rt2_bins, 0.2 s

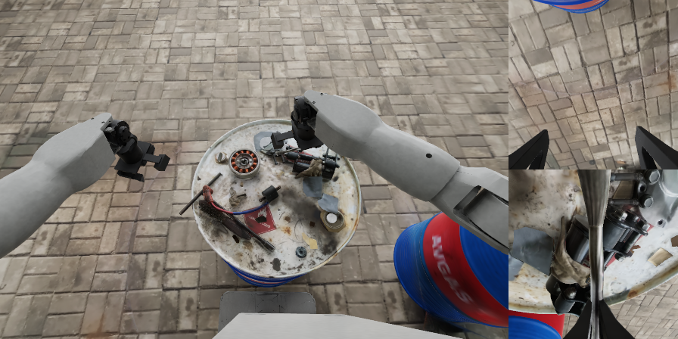R 596 -95 150, 8 -13 -99, 97 24 5, 6. L 518 416 126, 0 0 -100, -97 22 0, 69. Base. Head 0 64. Camera 162 59 837, 45 1 -89, 1 -100 -1

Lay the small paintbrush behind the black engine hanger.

0 160 113 136 128 124 78 255 128 128 128 128 128 128 55 128 128 128 128 128
